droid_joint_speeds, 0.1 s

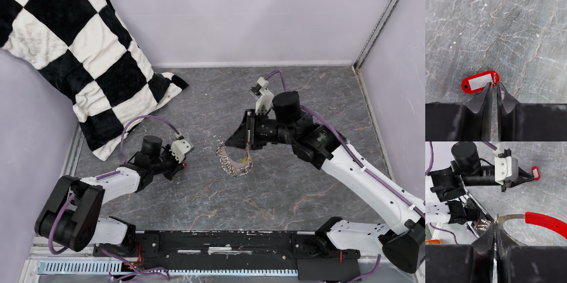R joints 39 70 67 -26 -24 36, 220 -13 285, 36 82 -44, 46 -57 -68, 2. L joints -21 78 24 10 21 24, 267 151 27, 49 -58 -65, -79 -61 -6, 4. Camera -164 9 963, 49 3 -87, 1 -100 -3

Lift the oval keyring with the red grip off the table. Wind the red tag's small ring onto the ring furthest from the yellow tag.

[0.00, 0.00, 0.00, 0.00, 0.00, 0.00, 1.00, 0.00, 0.02, 0.00, 0.02, 0.00, 0.00, 1.00]
